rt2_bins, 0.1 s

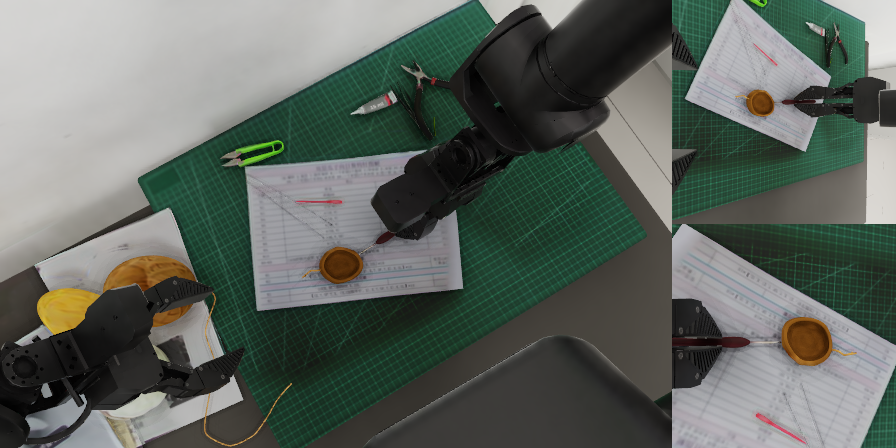R 311 -143 28, -1 29 -96, 100 6 0, 7. L 292 131 154, 0 -64 -77, -100 0 0, 73. Camera 166 48 909, 21 -12 -97, -49 -87 0

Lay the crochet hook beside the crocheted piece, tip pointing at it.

0 128 128 128 128 128 129 188 128 128 128 128 128 128 79
